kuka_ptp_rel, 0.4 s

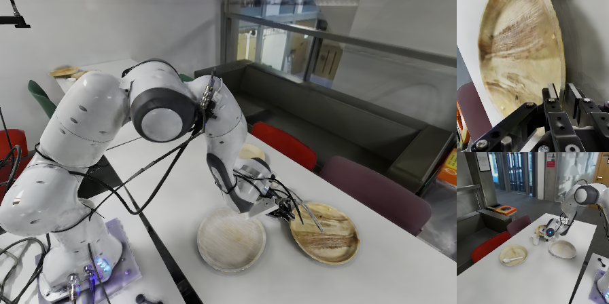R joints -26 40 7 -112 -123 147 54, 616 -269 32, 46 -62 -64, -43 47 -77, 17. Camera 100 -523 765, 48 61 -63, 80 -60 3

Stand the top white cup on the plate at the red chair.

PTP_REL {A1 0.18, A2 -0.02, A3 -0.26, A4 0.04, A5 0.02, A6 0.15, A7 0.06}
GRIP(16.5)
